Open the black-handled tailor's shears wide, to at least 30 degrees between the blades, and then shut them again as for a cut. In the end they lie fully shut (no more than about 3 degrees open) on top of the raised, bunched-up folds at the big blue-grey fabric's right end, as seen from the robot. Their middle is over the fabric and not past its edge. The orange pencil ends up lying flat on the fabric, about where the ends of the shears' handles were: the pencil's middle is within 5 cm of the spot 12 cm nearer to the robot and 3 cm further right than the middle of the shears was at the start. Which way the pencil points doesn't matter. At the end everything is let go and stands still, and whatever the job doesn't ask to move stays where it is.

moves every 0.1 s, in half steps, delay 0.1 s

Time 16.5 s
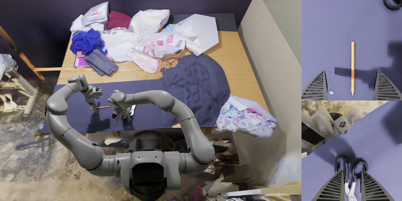C561 R449813391505599511413499549039e522704359 L390811416509600501512500401119e390678345

R502514493
R502514493
R502514493
R500512494
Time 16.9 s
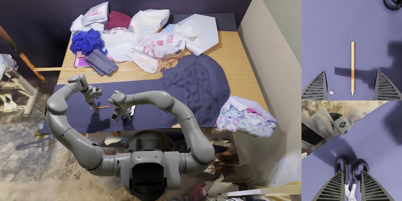C561 R449815391505599511413499549039e522705359 L390811416509600501512500401119e390678345

R500512494
R500514494
R502512493
R502512493
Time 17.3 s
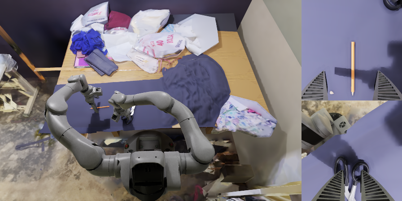C561 R449816391505599511413499549039e521706359 L390811416509600501512500401119e390678345

R502512493
R502512493
R501510496
R501510496
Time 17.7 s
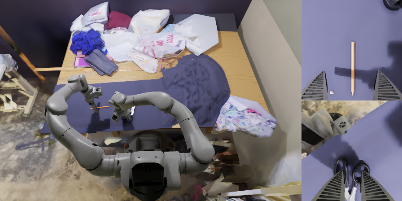C561 R449818391505599511413499549039e521706358 L390811416509600501512500401119e390678345

R500510494
R500510494
R500508494
R502506493
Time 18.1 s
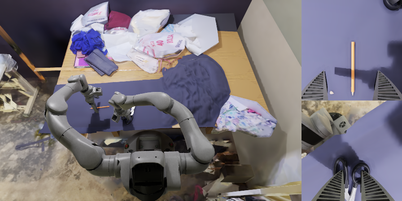C561 R449818391505599511413499549039e521707358 L390811416509600501512500401119e390678345

R502506493
R503506494
R503504497
hold
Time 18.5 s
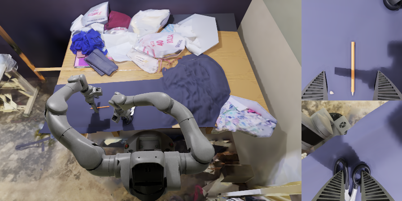C561 R449819391505599510413499549039e521707358 L390811416509600501512500401119e390678345

R501502499
R501504499
R500504500
R500500500
hold
R500498500
R501496499
R501494499
R500494500
R500492500
